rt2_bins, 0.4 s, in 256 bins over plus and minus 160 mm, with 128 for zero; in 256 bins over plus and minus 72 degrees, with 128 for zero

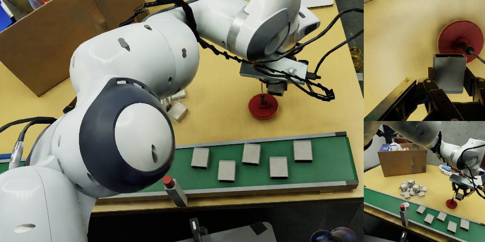R 669 -330 83, 1 0 -100, 38 92 0, 41. Camera 109 -225 871, 53 16 -84, -6 -97 -22

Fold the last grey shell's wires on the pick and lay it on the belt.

0 76 82 130 128 128 136 252
